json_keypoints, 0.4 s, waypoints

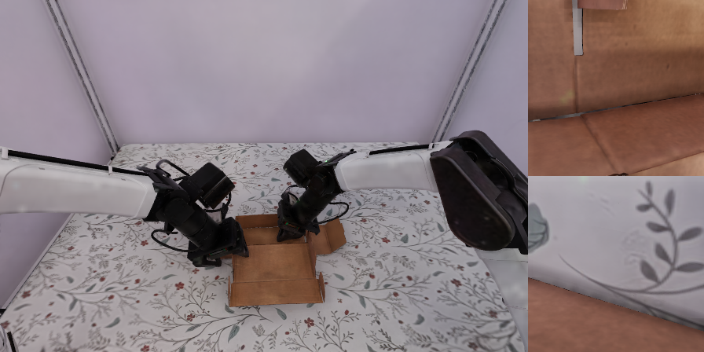R 343 -16 15, -5 51 -86, 4 -86 -51, 0. L 260 93 53, 11 -40 -91, 8 -91 40, 66. Camera -91 8 578, 77 2 -64, 2 -100 -2
{"right": {"points": [348.8, -76.7, 118.1, 342.6, -7.3, 19.9, 343.4, -24.5, 9.7]}, "left": {"points": [247.1, 140.3, 162.3, 263.6, 53.5, 70.4, 257.0, 132.2, 35.5]}}

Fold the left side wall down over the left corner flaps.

{"right": {"points": [346.9, -76.4, 115.5, 340.2, -9.5, 15.6, 340.8, -27.0, 5.9]}, "left": {"points": [285.7, 138.4, 167.2, 301.5, 45.6, 81.3, 297.9, 121.5, 41.5]}}
